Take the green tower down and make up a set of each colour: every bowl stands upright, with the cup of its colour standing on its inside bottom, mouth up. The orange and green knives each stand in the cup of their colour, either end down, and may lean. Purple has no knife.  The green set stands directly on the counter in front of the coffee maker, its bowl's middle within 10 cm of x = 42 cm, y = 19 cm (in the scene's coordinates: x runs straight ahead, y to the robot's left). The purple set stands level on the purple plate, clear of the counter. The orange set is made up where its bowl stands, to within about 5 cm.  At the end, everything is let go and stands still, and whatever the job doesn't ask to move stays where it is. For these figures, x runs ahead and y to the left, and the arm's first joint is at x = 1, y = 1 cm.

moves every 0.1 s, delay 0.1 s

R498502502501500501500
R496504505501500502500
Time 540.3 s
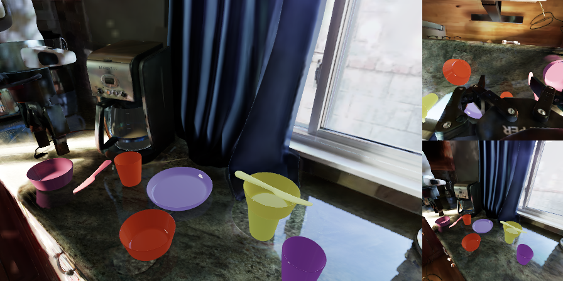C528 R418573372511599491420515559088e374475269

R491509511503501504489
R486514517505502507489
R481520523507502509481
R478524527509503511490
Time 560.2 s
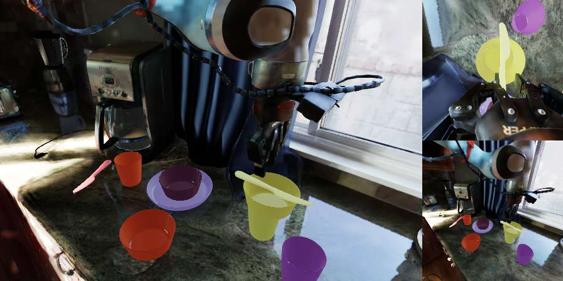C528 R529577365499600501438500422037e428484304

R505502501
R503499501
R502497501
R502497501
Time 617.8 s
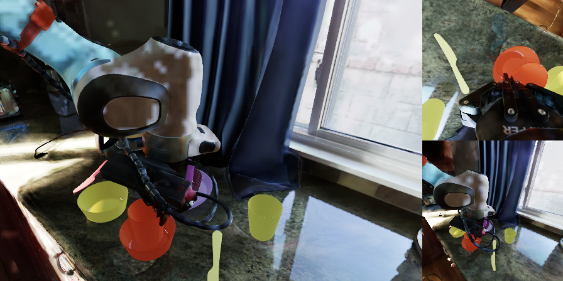C528 R476601352486599504407486535003e402473289

R498510499
R498509499
R498507500
R498505500
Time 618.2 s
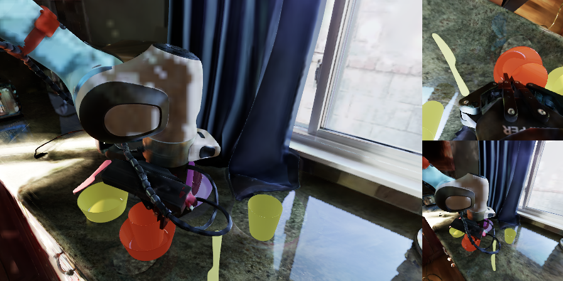C528 R476603352486599504407486535003e403473290

R498504500
R498503499
R498503499
R498503499501500499524
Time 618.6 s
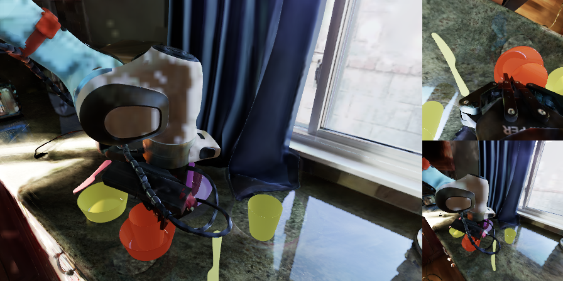C528 R476603352487599504407486535003e403473291

R497501499500500499524
R498500500500500499521
R498499500500500499512
R499498500
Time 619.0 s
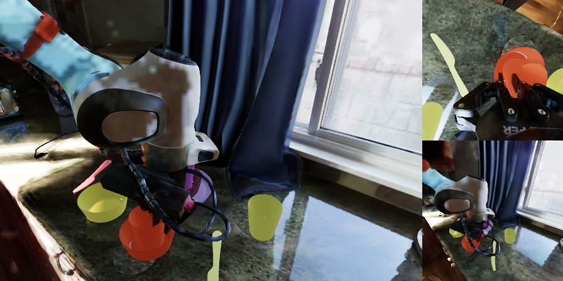C528 R476605352487599504407487535025e403473291

R499498500
R499497499
R499498499
R499498499
hold
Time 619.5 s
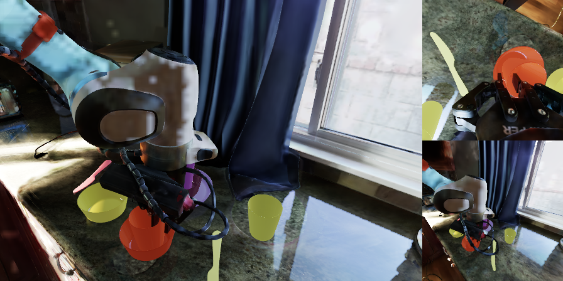C528 R475604352488599505407487534027e403473290

hold
hold
hold
hold
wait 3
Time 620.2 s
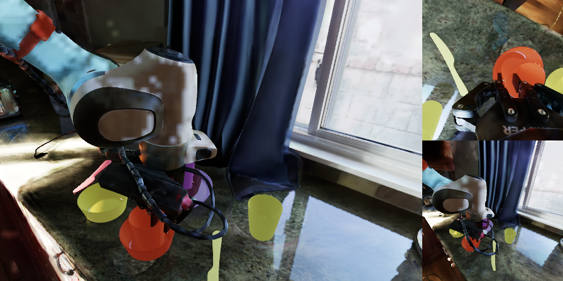C528 R475604352488599505407487535027e403473290

hold
hold
hold
hold
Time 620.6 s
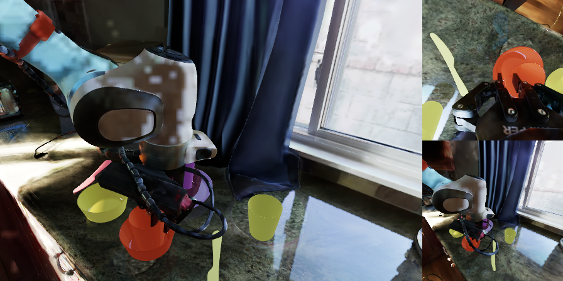C528 R475604352488599505407487535027e402473290

R501497499
R502493499
R504483499
R506474500
R512466502499500499500
R517462504499500498500
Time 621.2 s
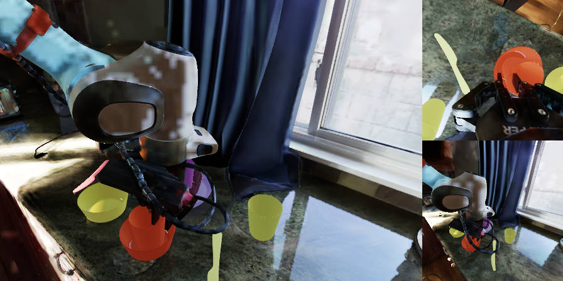C528 R476601352489599504407488535027e401473289

R525467507498500497500
R531474509498500496500
R538485511497500496500
R543493513497500496500
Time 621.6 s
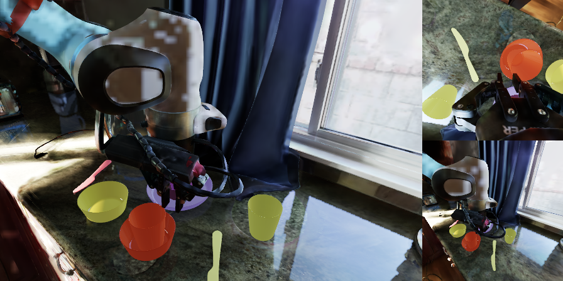C528 R483591354495600504406493535027e400473288

R547500515496500497500
R550504516496500497500
R552505517496500497508
R553505518496500496508
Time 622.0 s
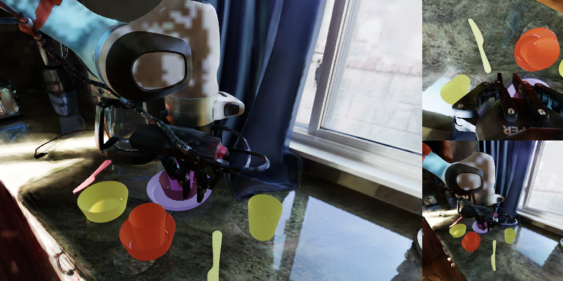C528 R494588357500600502406500535028e405474292

R554505519496500496506
R553504519497500496500
R541505515498500498500
R537508513498500498500
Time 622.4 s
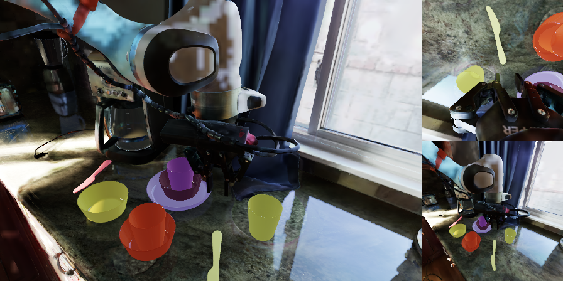C528 R507588362506600499406506535035e412476298

R533510511498500498500
R532510511498500498500
R525509510
R523511509499500499500
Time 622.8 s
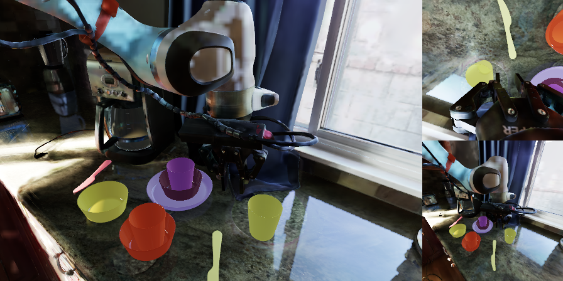C528 R514588364509600497407509535035e417479301

R520512508499500499500
R519513507499500498500
R519513507
R517512507
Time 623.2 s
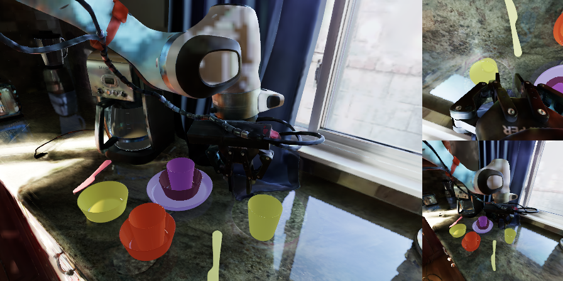C528 R517590365510599496407511535035e420480303

R516513507499500499500
R515514506
R514514506
R512512506
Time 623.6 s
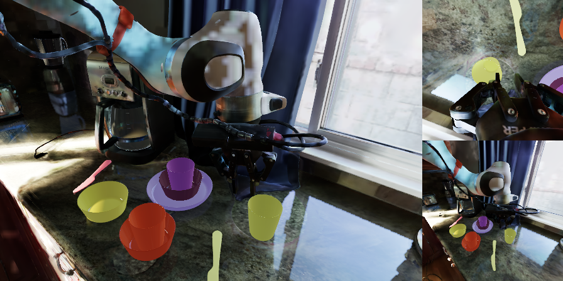C528 R519592366511599495407512535035e421481305

R511509505
R510507505
R509506504
R507506504
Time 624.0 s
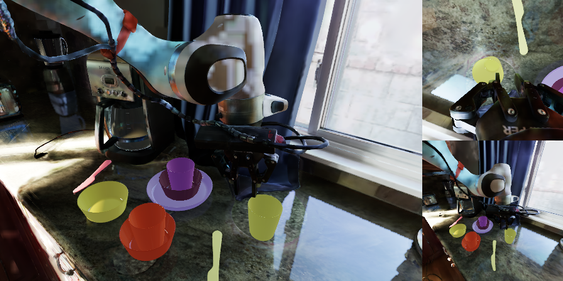C528 R521593366512599495407513535035e423482306

R505505502
R503503502
hold
hold
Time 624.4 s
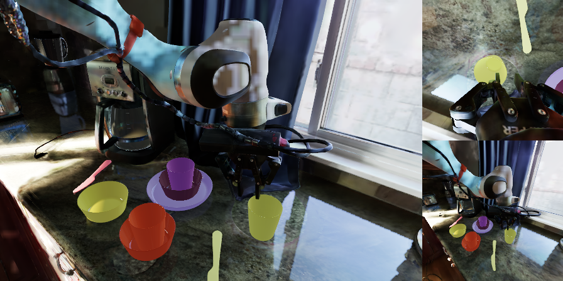C528 R523595367512599495407513535035e424483307

R498499501
R497499500
R497499500
R497499499
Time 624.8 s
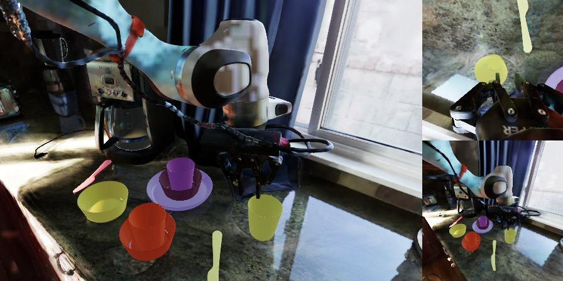C528 R523595367512599495407513535035e425484307

R498499499
R498499499
R498499499
R498499499
R499508498
R499517498
R500523498
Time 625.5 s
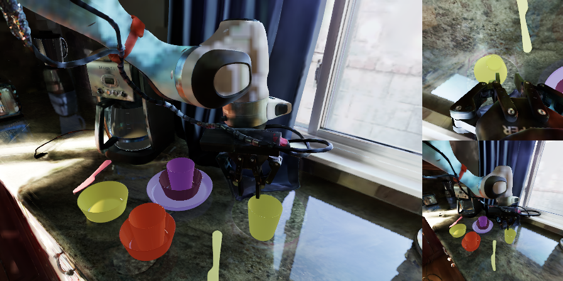C528 R523595367512599495407513535035e425484307

R501526499
R502524499
R503520500
R503514500
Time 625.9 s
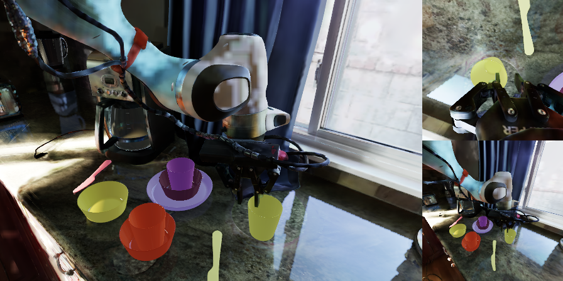C528 R523601367511599495407512535035e426485308

R502510501
R502507501
R501505501
R501505501
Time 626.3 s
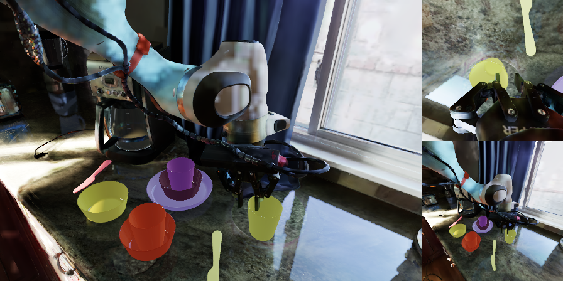C528 R523603367511599495407512535035e427486309

R501505500
R501505500500499499466
R501505500500499499466
R501503500500499499469
R501502500500500499479
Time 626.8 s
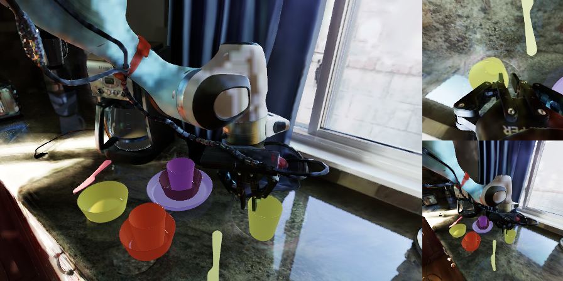C528 R523604367512599495407513535017e427486309

R501500499500500500488
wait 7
R500496500
R500493500
R498485500
R497477501
R490467501
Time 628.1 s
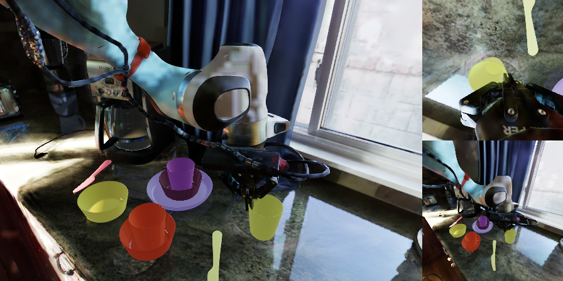C528 R524603367512599496407513534003e427485309

R483461502
R472461504
R463464505
R453472506
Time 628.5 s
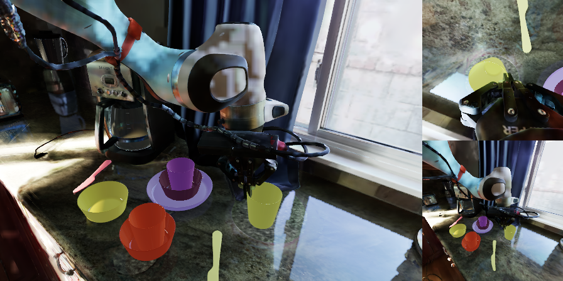C528 R521594368512599496407513534003e423483306

R446478505
R443482503
R442483502499503500498
R443483501499503500498
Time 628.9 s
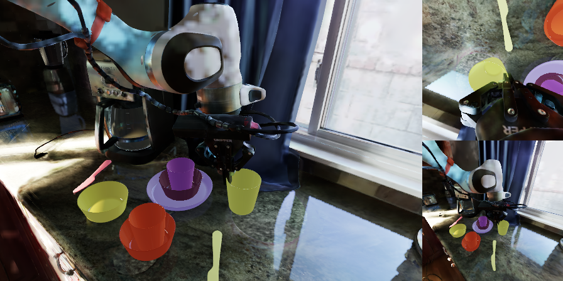C528 R509589372512599497406512532003e416479303

R443482501499503500498
R444482501499503499498
R444482501499504499498
R444483500499504499498
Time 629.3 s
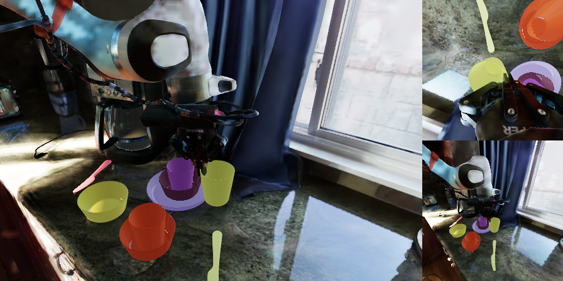C528 R494585374512599497406512532003e408475298

R444483500499504500498
R445483500499503500498
R446482500499503500498
R446483501500503500498
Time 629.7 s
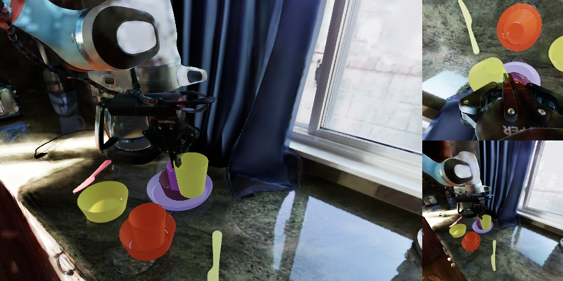C528 R480581377512599496406513532003e401473293

R446483501500504500498
R445483501500504500498
R444483502500504500498
R444483502501504501498
